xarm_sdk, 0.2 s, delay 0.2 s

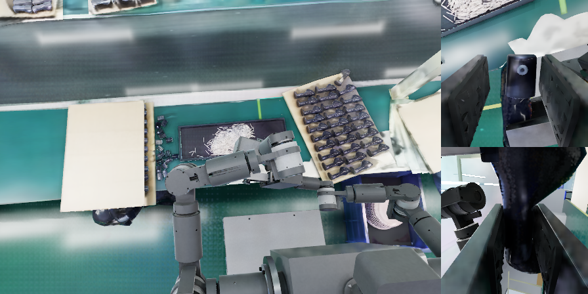R 323 182 192, 13 95 27, 4 27 -96, 17. L 374 168 215, 7 11 -99, -31 -94 -13, 32. Camera 168 293 1139, 27 -2 -96, -8 -100 0
right.set_servo_cartesian([322.6, 181.6, 192.4, -74.1, -0.4, -8.0])
right.set_gripper_position(164)
left.set_servo_cartesian([374.4, 168.2, 214.9, -172.6, -1.5, -18.3])
left.set_gripper_position(313)

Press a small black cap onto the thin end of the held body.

right.set_servo_cartesian([322.6, 181.6, 192.4, -74.0, -0.5, -8.0])
right.set_gripper_position(0)
left.set_servo_cartesian([372.3, 165.5, 234.3, -172.9, -1.7, -18.8])
left.set_gripper_position(315)
